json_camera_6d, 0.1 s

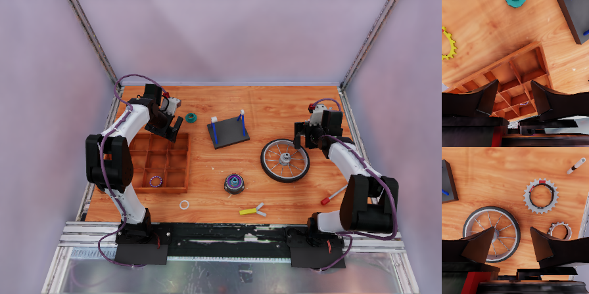R 339 -29 987, -9 -25 96, 99 -11 7, 87. L -225 -47 1015, 19 19 96, 89 37 -25, 81. Camera 936, -2 -51 -86
{"right": {"position": [0.339, -0.029, 0.987], "rotation": [-0.091, -0.963, -0.255, 0.991, -0.112, 0.068], "gripper": 0.087}, "left": {"position": [-0.225, -0.047, 1.015], "rotation": [0.408, -0.907, 0.100, 0.893, 0.374, -0.250], "gripper": 0.081}}

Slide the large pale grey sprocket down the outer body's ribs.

{"right": {"position": [0.361, -0.058, 1.006], "rotation": [-0.093, -0.965, -0.246, 0.990, -0.115, 0.078], "gripper": 0.088}, "left": {"position": [-0.251, -0.075, 1.025], "rotation": [0.439, -0.898, 0.028, 0.864, 0.414, -0.285], "gripper": 0.081}}
